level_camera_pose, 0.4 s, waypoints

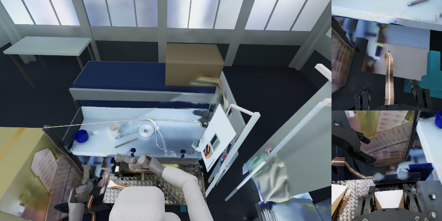R -338 1122 490, -85 52 5, 5 0 100, 50. L -492 1182 448, -14 75 65, 98 0 21, 71. Camera 1140, 1 72 69, 100 -2 0
R416781372415552505505500600050 L377796362486575565598500521071

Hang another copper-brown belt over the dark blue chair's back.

R417773372413550504504500600009 L377796362486575565598500521072
